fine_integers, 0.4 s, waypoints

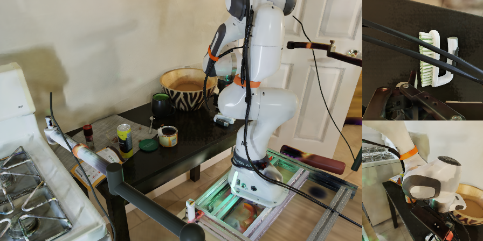R 336 -314 83, 0 0 -100, -5 100 0, 88. Camera -426 849 859, 57 -63 -52, -74 -67 0
33640,-31388,8268,729,-31364,-5,8780

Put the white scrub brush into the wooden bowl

33513,-32359,1394,1270,-31450,-17,8747
